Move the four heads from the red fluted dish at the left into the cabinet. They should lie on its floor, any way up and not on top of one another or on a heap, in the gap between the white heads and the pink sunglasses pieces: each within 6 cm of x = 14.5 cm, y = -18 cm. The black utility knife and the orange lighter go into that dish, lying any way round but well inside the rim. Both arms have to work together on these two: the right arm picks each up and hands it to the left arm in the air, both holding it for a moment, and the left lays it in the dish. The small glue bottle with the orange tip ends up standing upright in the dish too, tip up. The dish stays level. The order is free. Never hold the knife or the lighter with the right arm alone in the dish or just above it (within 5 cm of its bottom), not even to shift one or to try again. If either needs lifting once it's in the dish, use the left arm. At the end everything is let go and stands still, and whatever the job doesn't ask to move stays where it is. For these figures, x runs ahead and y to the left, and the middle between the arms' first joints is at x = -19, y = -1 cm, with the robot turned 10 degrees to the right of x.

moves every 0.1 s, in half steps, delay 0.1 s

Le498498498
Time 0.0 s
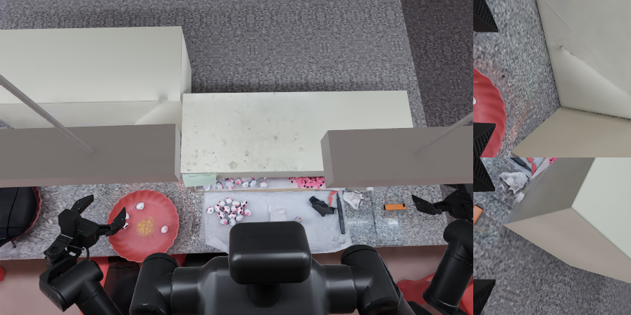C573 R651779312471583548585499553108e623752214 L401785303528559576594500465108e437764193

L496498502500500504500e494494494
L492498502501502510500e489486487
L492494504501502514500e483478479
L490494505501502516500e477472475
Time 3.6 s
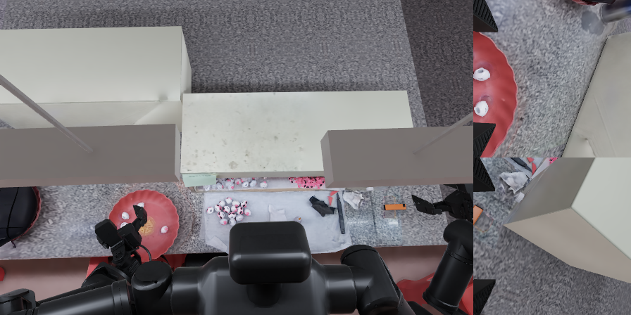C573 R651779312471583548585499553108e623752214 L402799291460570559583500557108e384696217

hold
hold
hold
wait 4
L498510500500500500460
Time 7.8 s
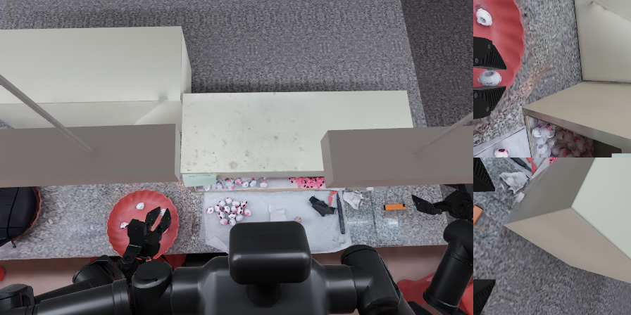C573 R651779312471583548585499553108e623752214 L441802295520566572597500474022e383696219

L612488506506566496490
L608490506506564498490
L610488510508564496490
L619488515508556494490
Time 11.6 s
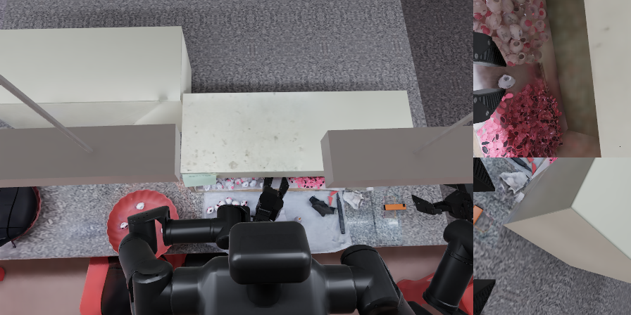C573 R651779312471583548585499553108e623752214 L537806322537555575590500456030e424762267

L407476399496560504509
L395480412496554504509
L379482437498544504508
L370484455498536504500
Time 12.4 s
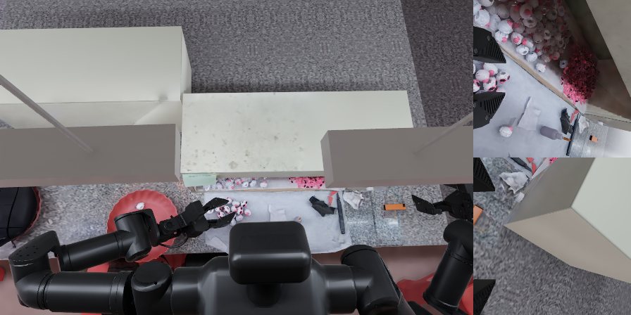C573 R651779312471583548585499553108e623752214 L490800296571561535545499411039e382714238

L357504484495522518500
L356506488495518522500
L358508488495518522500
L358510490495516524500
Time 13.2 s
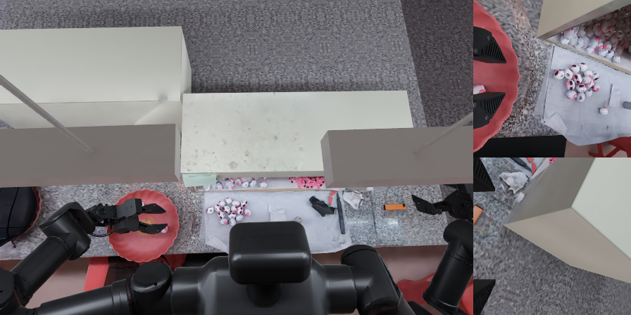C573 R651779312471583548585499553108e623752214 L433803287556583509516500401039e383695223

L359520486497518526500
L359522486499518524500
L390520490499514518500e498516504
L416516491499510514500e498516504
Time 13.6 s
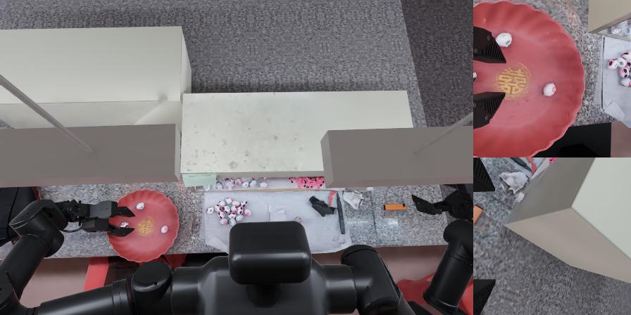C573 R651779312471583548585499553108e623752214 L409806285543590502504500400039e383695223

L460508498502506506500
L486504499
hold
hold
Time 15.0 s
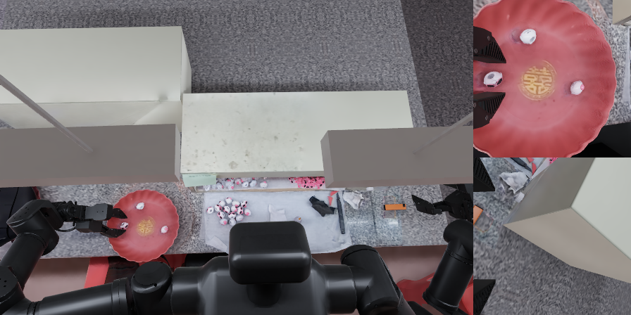C573 R651779312471583548585499553108e623752214 L403814285539592501500501400039e382700227

L504530496
L500522496
L500514496
L498506496498498502475
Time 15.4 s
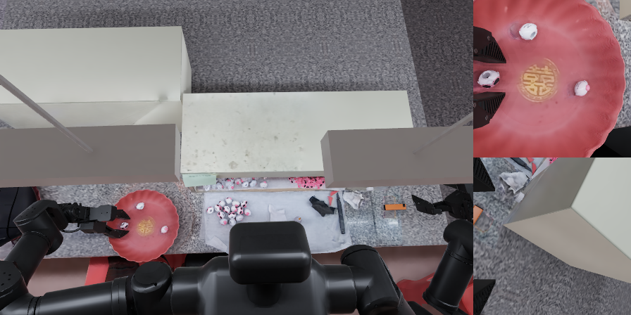C573 R651779312471583548585499553108e623752214 L403819284539592501500501400039e381702229

L500502498498498500475
L500500498500500500480
L498500498500500500492
L500500496498500500492
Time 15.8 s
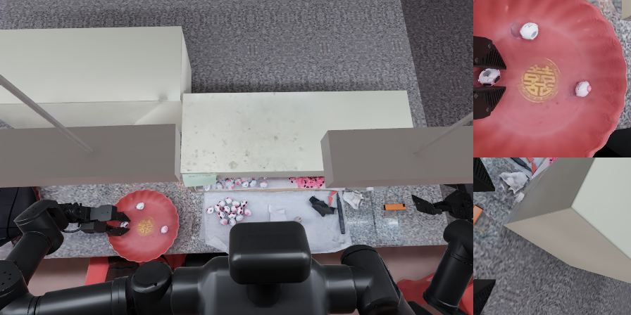C573 R651779312471583548585499553108e623752214 L403820284539592501501500400023e381703229

L500500498498500500492
hold
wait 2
R500500500500500500495 L504474502
R500500500500500500495 L508446500500498498490
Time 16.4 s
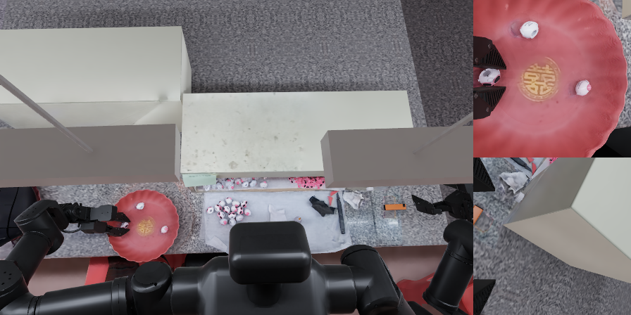C573 R651779312471583548585499553107e623751213 L404818284539592499501499400023e382701228

R500502500500498500495e515476483 L551434511503490490490
Re519468479 L595440517503484482490
R504506492496496498500 L625450517503484476490
R500506498 L627460515503482476490
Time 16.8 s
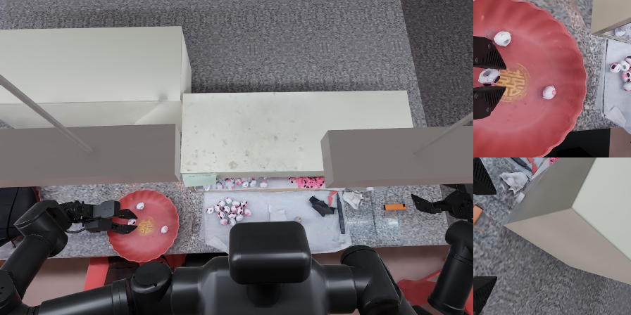C573 R651779312471583548584499554102e625749211 L416808286547588504510500400023e382697223

R498506500498494500500 L631472513503484476490
R498506500498492498500e521464483 L632480511503484476490
R498508500498492498493e525458479 L634484511505484476490
R500510494496492498493 L636488511505484476490
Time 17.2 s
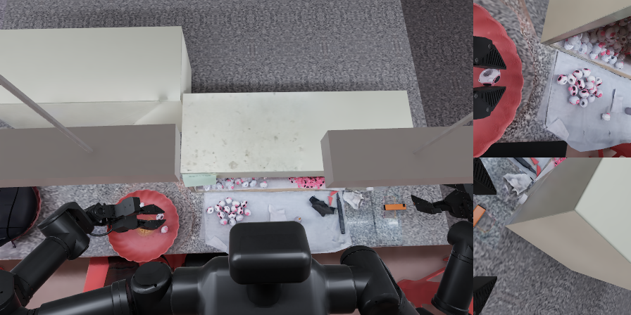C573 R651781311470584545582498558102e627746210 L445802291560578516525501403023e382697223

R500514496496490498494 L638490510505486476490
R498516498496486498500 L636490509505486476490
R496522496494480498490e526458495 L636492509505484478490
R498526494492476496491e532450498 L636494509505482482490
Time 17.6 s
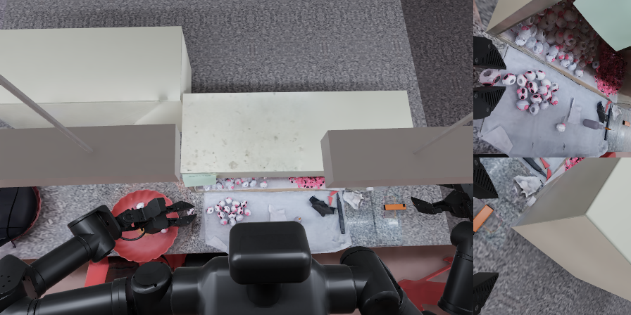C573 R651784310468586539575498566094e630741210 L471800295569567529538501407023e382705230

R501532490490472493483 L636496511503480484490
R498536492490470493487 L633498513503478486490
R498538492490468491479 L633502515503476490490
R496538492492466492485e529454514 L633504515500474494490
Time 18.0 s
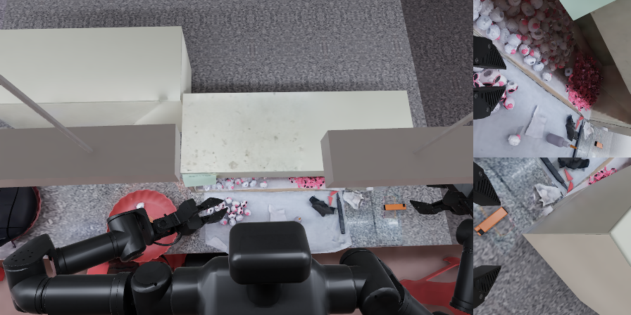C573 R652789308467590527562499579078e634735211 L494801300568560542552501415023e383718242

R497542490493464490481e531450516 L633506523500470496490
R499546486491462487487 L631506529502468496490
R499548488493460488485 L622508547502460496490
R497548490495458488490 L611512562500450496490
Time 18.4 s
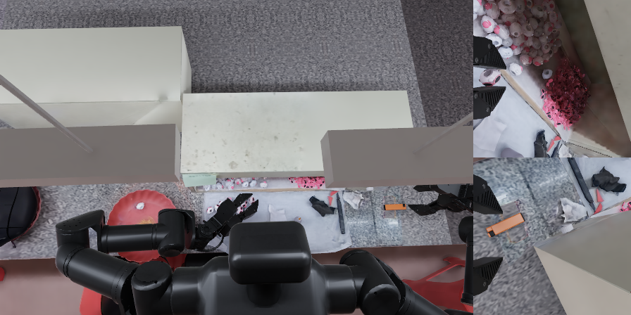C573 R652798305471595512537499593058e639729215 L519802307556558559572501431023e398742262

R497550490497456486484 L592512575500442498490
R494552492497454484488e520466531 L576514582498440498490
R494542494499462488491e517470525 L552512571498452498490
R492532494500470494500 L533510556498464500490
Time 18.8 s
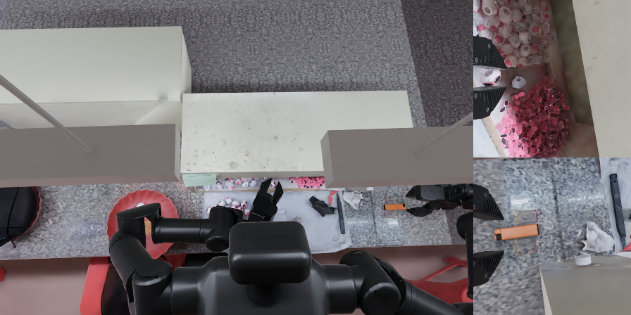C573 R654809302483599500502501600041e643725220 L538804324527558577595499468023e428764271

R490518499502486500500 L512508529500480500490
R488506505 L506502508500494500490
R487500509504502504500 L496504500
R487498509504502504500
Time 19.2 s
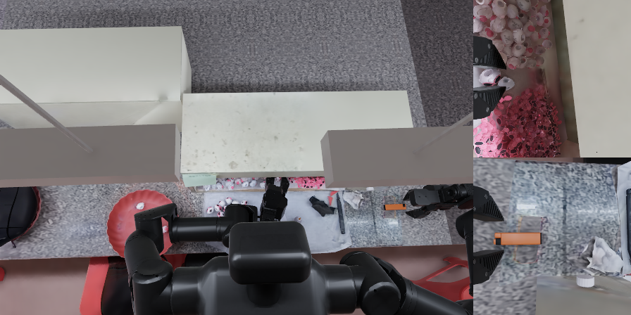C573 R654811301486599498496502600040e644723222 L539806327519558579597500476023e437768271

R488498507504502506500
R494498506
R498500504
R496500504
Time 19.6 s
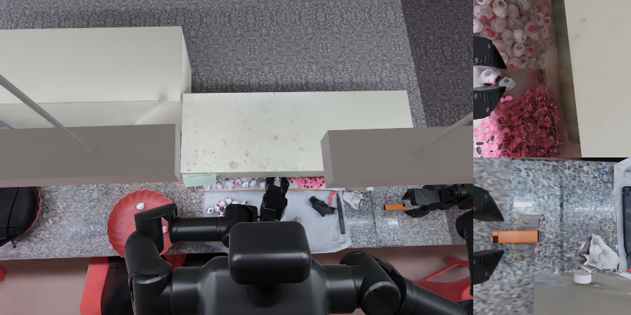C573 R653811302484599499496500600040e644723222 L539806327519558579597500476023e437768271

R498500502
hold
hold
hold
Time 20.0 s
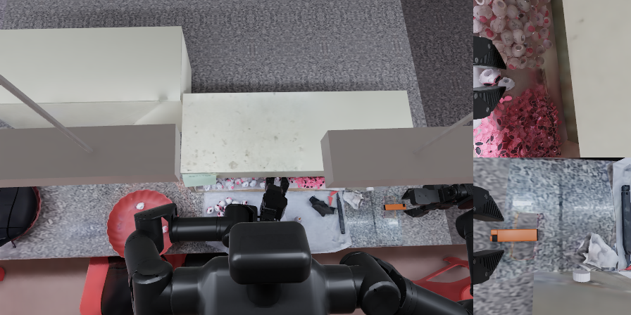C573 R653811302483599500497500600040e644723222 L539806328519558579597500476023e437768271

R498522500 L502514508
R496544498 L505530518
R498546496 L505540520
R500538498 L505540516
R500524500 L503534510
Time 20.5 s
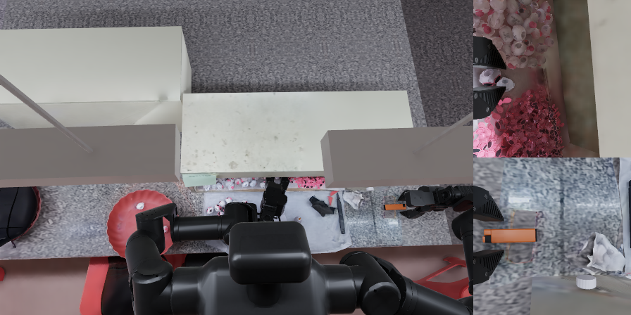C573 R652818302483599500497500600040e644723224 L540811331520558579597500476023e438769271

R500516498 L502528504e507512482
R500506500500500500469 L502516498500500500514e505512482
R502502502500500500469 L500510496498500500508
R502500502500500500476 L502504498498500500506
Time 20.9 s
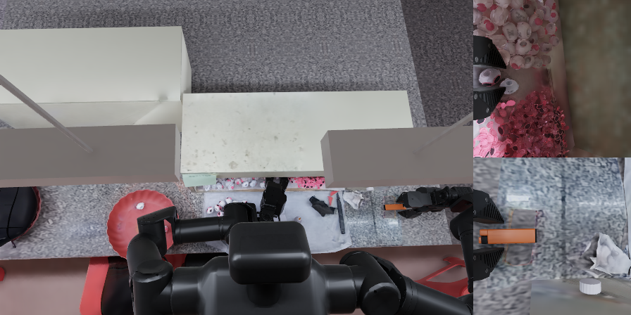C573 R652821302483599499497500600027e644723225 L540815332519558579597500476027e439770269

R500500502500500500490
R500500500500500500490
R500500500500500500490
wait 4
R498468500
R494438500
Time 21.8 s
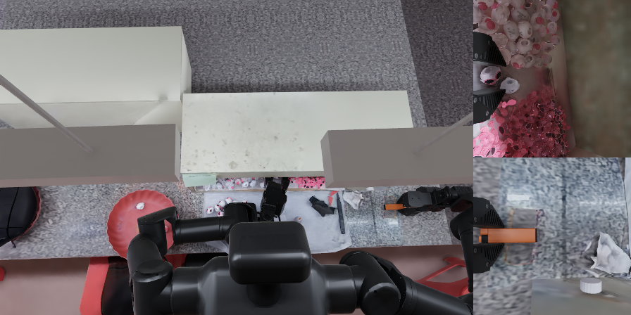C573 R652820302483599499497500600020e644723225 L540815332519558579597500476031e439770268

R456414500502498504490 L498478492
R420410494502496506490 L495456484
R386428492501492510490 L494430470
R370448489501492512490 L490420457
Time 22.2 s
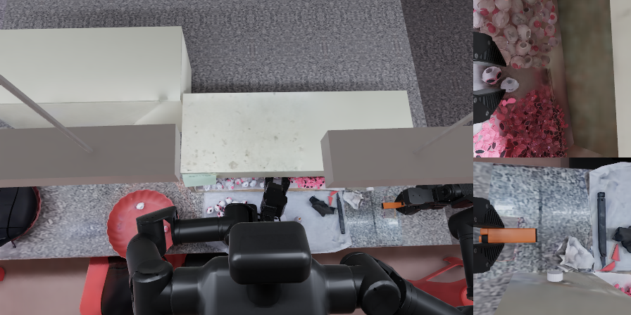C573 R638803301479598499494500600020e642723217 L539808328518559579597501477031e436769269

R363458484499492512490 L489416441496522500500e450484497
R363460482499492512490 L484416433492542502500e421462512
R361462484499492512490e502484492 L475420443490552503500
R359466482499492512490e506484502 L481424447490558503500
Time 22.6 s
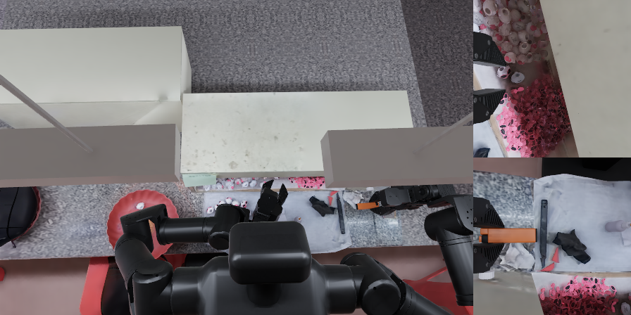C573 R610795298470595497490500600020e640724213 L536795314536566566588499453031e425762271

R361470480499490510490 L479428453492558508508
R415484487500494508490e501510510 L487454477498534506508e462442534
R412484489500494508490 L489454481500534506506
R386482488497494510490 L495460450491550514508
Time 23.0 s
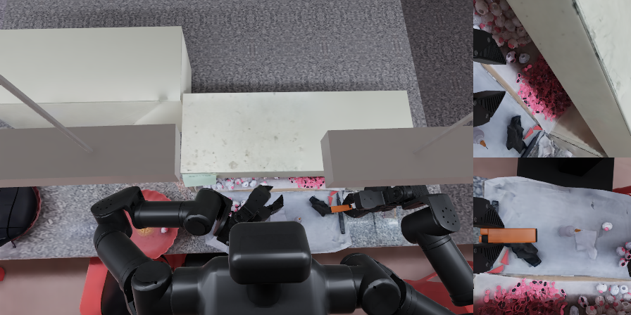C573 R590791296465594496487500599020e642723217 L534786304552572545567498426037e415747281

R355478482497488512490 L497444454493556518506
R357484482497490512490 L513452451493556520505
R357486482499490512490 L520460457497552520500
R389488484500490508490 L528486471499538516500
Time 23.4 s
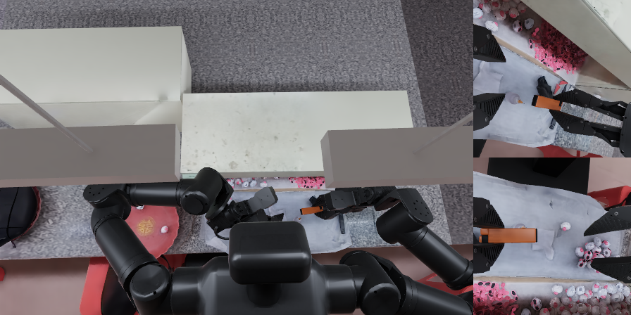C573 R564788294457590493483500599020e645722229 L535778292555581520537498407043e418736291

R419490488500490504490 L529510486499526512500
R460494496 L524530493500514508500
R494498500 L524536505
L512524501498500500466
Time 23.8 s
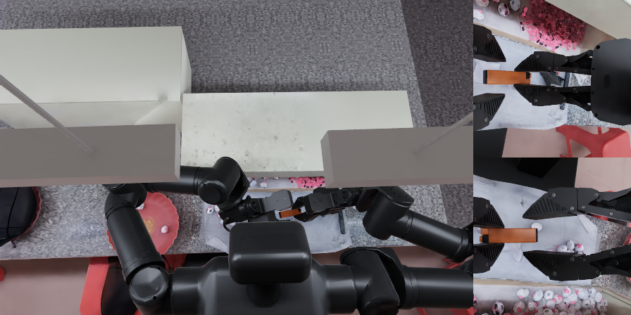C573 R550786292455589490479500598020e647715247 L540780290552585512522501402043e428732299

L502510496498500500466
L498502500500500500473
L500500498500500500490
L500500498500500500490
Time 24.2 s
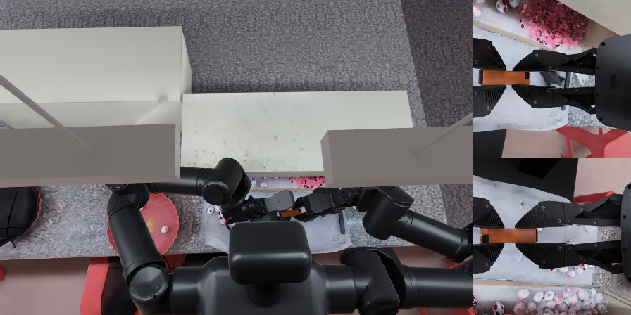C573 R550786291455589490479500598020e647715247 L541782290552585511522500402020e429734299

Re502490504 L500500500500500500490
Re502490504
hold
hold
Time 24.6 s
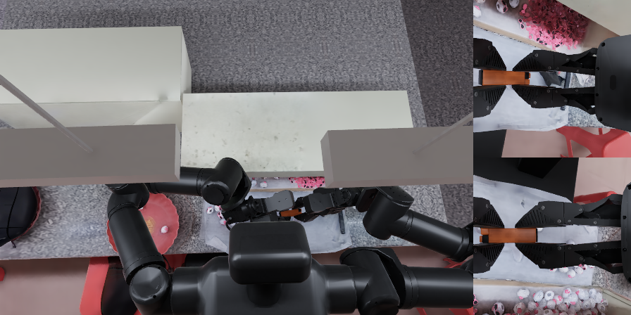C573 R550786291455589490479500598020e648714247 L541782290552585512522500402020e429734299

hold
R500500502500500500524
R500498502500500500524
R516480503500500500520
